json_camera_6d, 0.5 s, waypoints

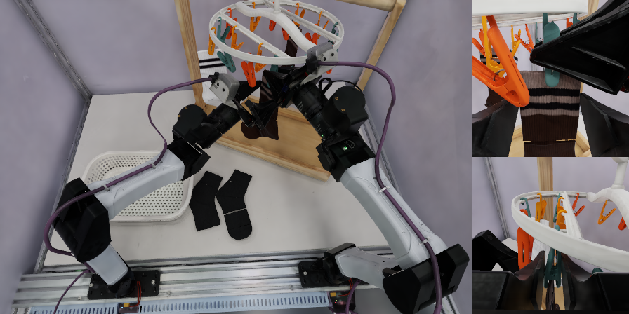R 82 -193 631, -58 -79 19, 80 -51 31, 18. L 73 -155 670, 75 -66 -3, 57 67 -47, 70. Camera 888, -2 -52 -85
{"right": {"position": [0.082, -0.193, 0.631], "rotation": [0.150, -0.327, -0.933, 0.801, -0.513, 0.308], "gripper": 0.018}, "left": {"position": [0.073, -0.155, 0.670], "rotation": [-0.330, -0.337, -0.882, 0.569, 0.674, -0.470], "gripper": 0.070}}

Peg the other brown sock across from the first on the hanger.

{"right": {"position": [0.081, -0.193, 0.634], "rotation": [0.148, -0.329, -0.933, 0.805, -0.508, 0.307], "gripper": 0.000}, "left": {"position": [0.074, -0.154, 0.676], "rotation": [-0.327, -0.346, -0.880, 0.574, 0.667, -0.475], "gripper": 0.065}}
